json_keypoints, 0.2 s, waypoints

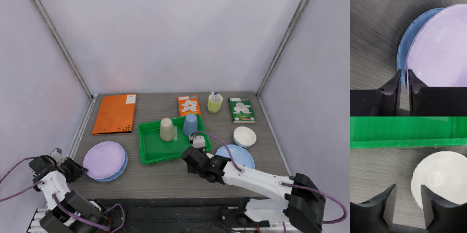R 212 -101 102, 66 14 -73, 18 -98 -2, 38. L 190 419 78, 62 3 -78, 58 -69 43, 6. Camera -126 -23 882, 62 1 -78, 0 -100 -2
{"right": {"points": [131.9, -117.6, 189.7, 206.5, -72.5, 102.4, 216.9, -129.1, 101.0]}, "left": {"points": [115.3, 415.8, 172.6, 197.2, 410.0, 84.1, 182.3, 427.8, 72.9]}}

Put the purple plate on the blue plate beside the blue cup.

{"right": {"points": [132.1, -117.7, 189.7, 206.8, -72.8, 102.4, 217.2, -129.2, 101.1]}, "left": {"points": [113.8, 414.1, 168.7, 196.3, 408.6, 81.2, 185.0, 422.2, 71.9]}}
